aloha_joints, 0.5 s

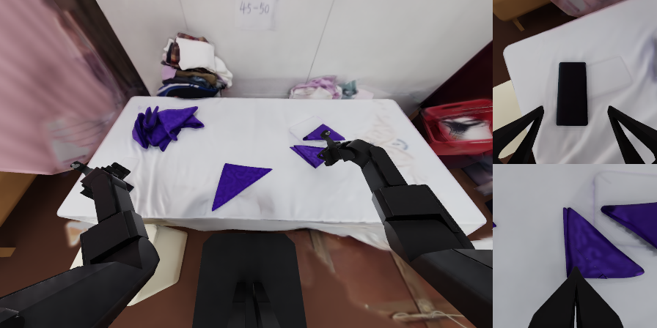R joints -21 28 8 -60 -21 41 48, 595 -325 66, 40 27 -87, 57 -82 1, 0. L joints 10 -15 34 71 7 27 -52, 454 587 73, 26 53 -81, 90 -44 0, 99. Torso joints 40. Base. Camera 218 22 645, 50 0 -87, 0 -100 0
[0.182, -0.257, 0.595, 1.237, 0.125, 0.472, -0.900, 0.99, -0.362, 0.492, 0.146, -1.053, -0.358, 0.722, 0.839, 0.00, 0.040, 0.000, 0.000, 0.000]

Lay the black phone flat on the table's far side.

[0.182, -0.278, 0.614, 1.178, 0.154, 0.442, -0.857, 0.99, -0.362, 0.492, 0.146, -1.053, -0.358, 0.722, 0.839, 0.00, 0.040, 0.000, 0.000, 0.000]
